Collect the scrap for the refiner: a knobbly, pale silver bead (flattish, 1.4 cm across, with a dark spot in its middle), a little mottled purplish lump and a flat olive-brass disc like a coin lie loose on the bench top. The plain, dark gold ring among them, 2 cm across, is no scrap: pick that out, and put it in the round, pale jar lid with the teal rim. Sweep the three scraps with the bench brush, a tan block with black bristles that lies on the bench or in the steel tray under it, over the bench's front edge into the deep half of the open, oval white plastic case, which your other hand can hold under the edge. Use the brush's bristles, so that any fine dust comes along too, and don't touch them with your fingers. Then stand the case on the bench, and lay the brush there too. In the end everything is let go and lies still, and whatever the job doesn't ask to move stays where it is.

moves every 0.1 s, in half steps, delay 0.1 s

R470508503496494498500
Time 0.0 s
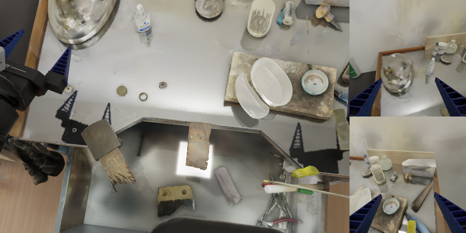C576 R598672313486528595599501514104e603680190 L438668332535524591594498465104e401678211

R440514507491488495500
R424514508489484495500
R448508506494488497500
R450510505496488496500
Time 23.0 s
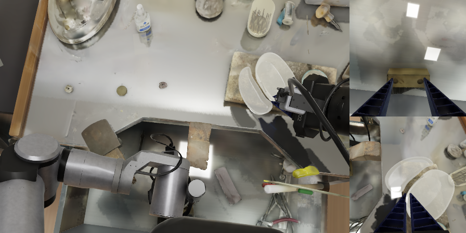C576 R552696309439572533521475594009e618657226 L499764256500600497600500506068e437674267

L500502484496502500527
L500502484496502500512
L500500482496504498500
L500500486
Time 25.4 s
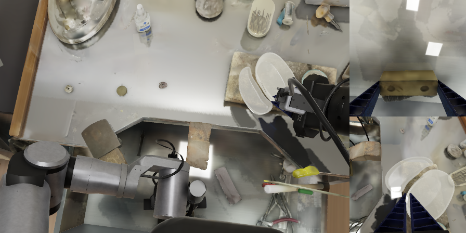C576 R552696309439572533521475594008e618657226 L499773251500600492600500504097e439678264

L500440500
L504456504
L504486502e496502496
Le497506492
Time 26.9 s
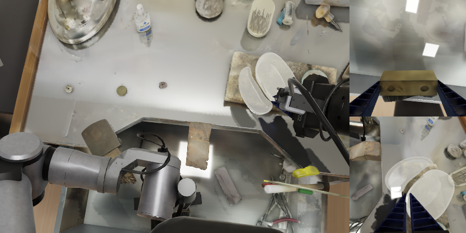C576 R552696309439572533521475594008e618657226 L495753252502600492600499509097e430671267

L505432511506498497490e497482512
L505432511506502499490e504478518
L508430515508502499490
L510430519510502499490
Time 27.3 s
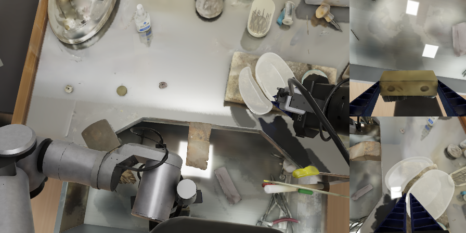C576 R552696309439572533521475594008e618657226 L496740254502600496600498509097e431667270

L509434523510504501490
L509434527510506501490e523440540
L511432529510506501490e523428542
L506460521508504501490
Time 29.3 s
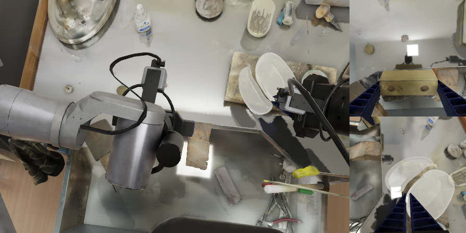C576 R552696308440573533522475594008e619656226 L491702301505591541599501484097e424628280

R434490465498502500493 L482490570518506498490
R453492475 L487496548510504501490
R453494475498500502493 L487498548510504501490
R444494470496504502493 L485494564516506498490
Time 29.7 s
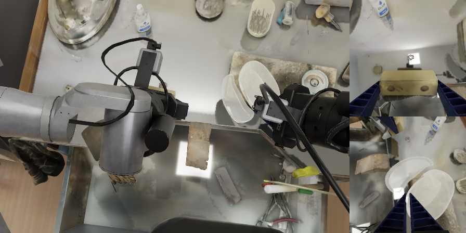C576 R541695303440573534525477594008e618657228 L489700313508586550598503479097e419627278

R434494463498502500493 L480494571518506498490
R453496475 L485498548512504501490
R453496475498500500493 L485500548510504501490e487516491
R446498470496506500493 L487498562516506498490e483520490
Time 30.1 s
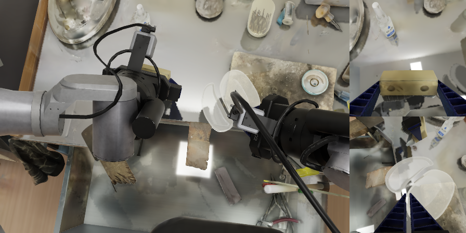C576 R531694298441573534528479594008e615660231 L486699325511580559597505474097e415628276

R434498463496504500493 L480498573518504498490
R453498473 L487500548512504499490
R453500475500500500493 L490502519
R444506470498504500493 L498502504
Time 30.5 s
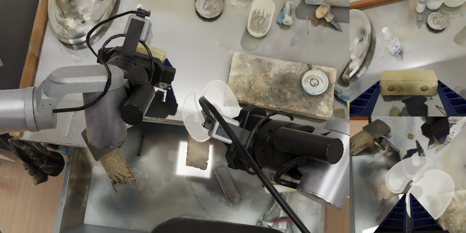C576 R520694292442574534532482593008e610663237 L484698336514573566596507472097e413630274

R433506461496502502493
R455502475
R457508475498502500493
R447516472498504500493
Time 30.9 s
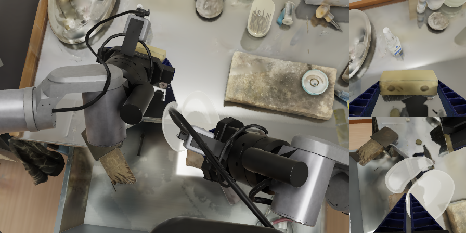C576 R509695287442574535535484592008e602667242 L483698337514573567596507472097e413630274

R436518463496502500493
R459512476
R461516476498500500493
R453526473498504500493
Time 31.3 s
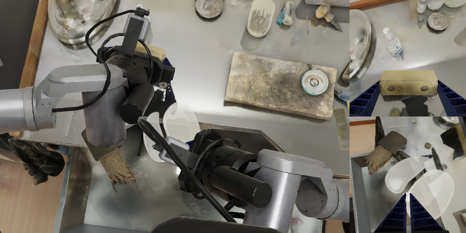C576 R499698281443574535538486592008e593672246 L483698337514573567596507472097e413630274

R459524472
R471538475498502500493
R473554477
R481544476
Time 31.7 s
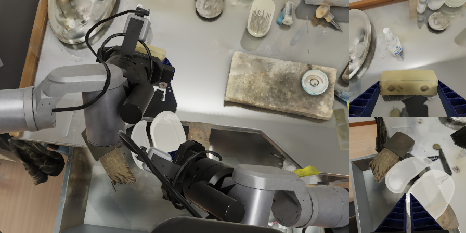C576 R491705277443574536540487591008e586677245 L483698337514573567596507472097e413630274

R494536487
R501542494
R503548492500502500493
R501542494
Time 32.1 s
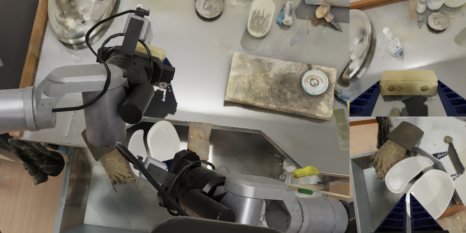C576 R490713275443574536540487591008e586681240 L483698337514573567596507472097e413630274

R500538496
R500536498
R498536502502502498493
R495538507502504500493
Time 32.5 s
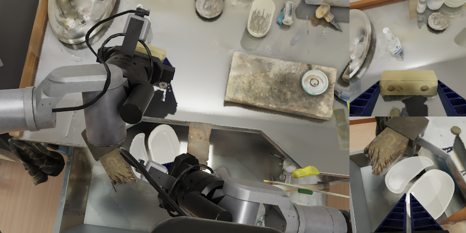C576 R490721274443574537541487590008e587683235 L483698337514573567596507472097e413630274

R489530513506508503493
R490522519510510503493
R490518515508510503493
R491514513506508501493
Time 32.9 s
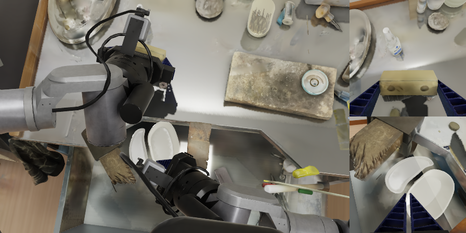C576 R488726278445570544547482587008e586686231 L483698337514573567596507472097e413630274

R493510509506506501493
R493506511506506503493
R495506509504506502493
R495504511506506501493
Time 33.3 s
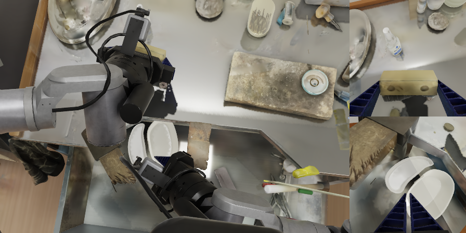C576 R486728281446567550551478583008e584688228 L483698337514573567596507472097e413630274

R495504511506506501493
R495506507504506502493
R496502502
hold
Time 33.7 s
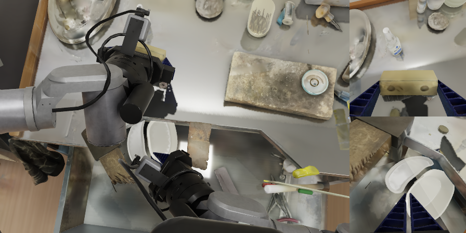C576 R486728283448565555554476580008e582689226 L483698337514573567596507472097e413630274

hold
hold
L528506503498496500490
L557512506498490502490
L571510508498488502490
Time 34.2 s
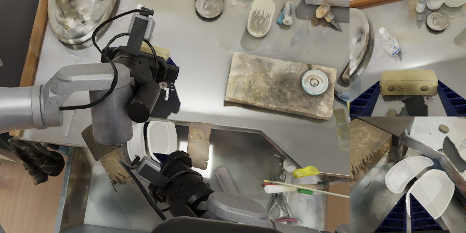C576 R486728283448565555555476580008e582690226 L487699337513574566596507474097e417631276

L539504508500492500490
L537504508500492500490
L551510510500488502490
L557508508500492500490e566528515
